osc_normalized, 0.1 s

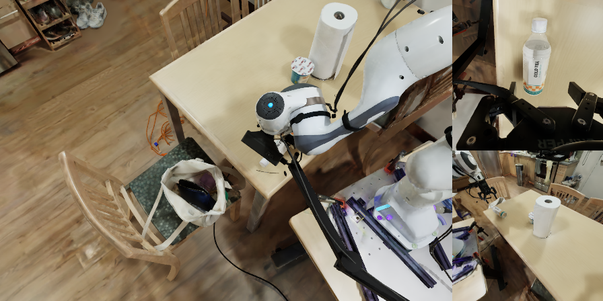R 376 254 141, 14 -33 -93, 93 38 1, 88. Camera -8 666 1075, 40 -21 -89, -47 -88 0

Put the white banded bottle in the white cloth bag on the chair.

[0.020, -0.039, -0.055, 0.000, 0.000, 0.000, -1.00]
